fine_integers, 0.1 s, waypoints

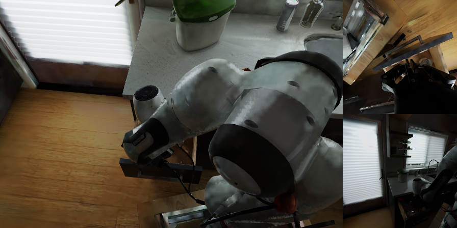R 270 202 -14, -13 -6 -99, 70 70 -13, 9. Camera -125 238 881, 54 -11 -84, -19 -98 1
26962,20172,-1407,-11701,-28116,1638,874

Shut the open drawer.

23144,22400,-823,-9572,-28857,1120,0
